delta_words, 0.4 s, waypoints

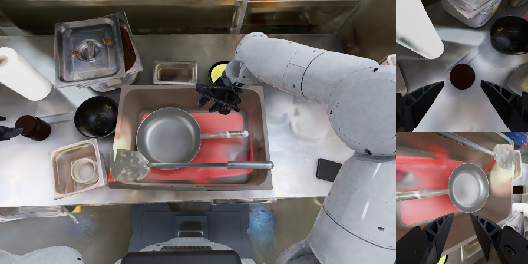R 37 662 312, -43 89 -11, -90 -43 8, 36. L -631 720 265, 21 91 36, 87 0 -50, 89. Camera 857, 2 95 32, 100 -2 0

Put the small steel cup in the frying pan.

R left 4 up 11 away 27 tipnear 6 cw 26 tipright 6 close 1 L right 0 tipaway 0 open 1
